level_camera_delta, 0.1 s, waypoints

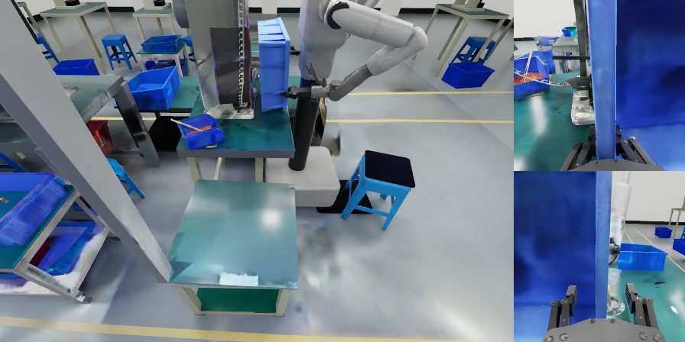R 185 440 1464, -100 -6 -3, -2 -5 100, 60. L 126 507 1043, -99 8 9, 8 -5 100, 20. Camera 622, 0 71 70, 100 0 0

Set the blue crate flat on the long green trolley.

R451476497500500501499 L500500500500500500480
